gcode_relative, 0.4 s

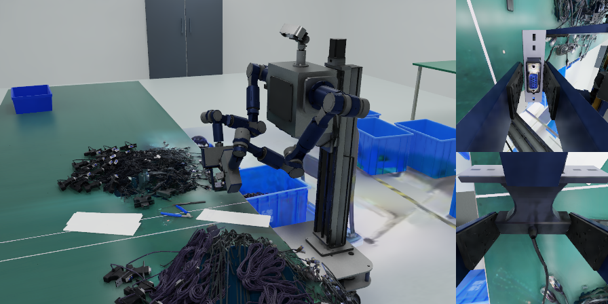R 368 34 65, 2 32 -95, 100 -8 0, 74. L 371 80 98, -7 -70 -71, -6 -71 70, 22. Camera 938 1682 857, -32 -88 -34, -94 34 0

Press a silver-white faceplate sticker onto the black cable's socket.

T1 G91 G1 X0.0 Y0.0 Z0.0 A0.0 B0.0 C0.0 S55.1
T2 G91 G1 X0.4 Y-0.1 Z-1.5 A0.3 B0.1 C0.1 S17.5
